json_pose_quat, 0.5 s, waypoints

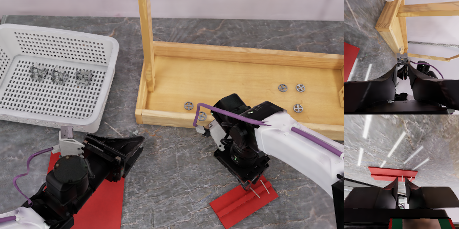R 238 -167 36, 0 -1 -100, 67 -74 1, 20. L 288 88 116, 85 -44 -28, 24 -15 96, 31. Camera -23 -3 841, 47 2 -88, 3 -100 0
{"right": {"position": [0.238, -0.167, 0.036], "rotation": [0.004, 0.933, 0.359, -0.001], "gripper": 0.020}, "left": {"position": [0.288, 0.088, 0.116], "rotation": [0.507, 0.687, 0.412, 0.317], "gripper": 0.031}}

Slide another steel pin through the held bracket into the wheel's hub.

{"right": {"gripper": 0.021}, "left": {"position": [0.293, 0.085, 0.139], "rotation": [0.539, 0.663, 0.401, 0.330], "gripper": 0.000}}
